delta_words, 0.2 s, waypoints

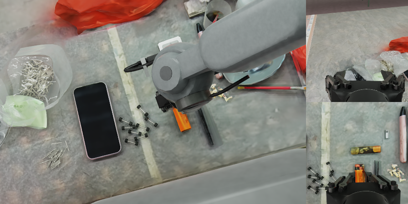R 52 1072 206, 0 100 2, 94 -1 35, 23. L -386 872 83, 0 60 80, 100 -2 1, 89. Camera 1092, 0 98 19, 100 0 0

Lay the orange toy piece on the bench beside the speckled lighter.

R left 4 down 4 tipaway 0 open 13
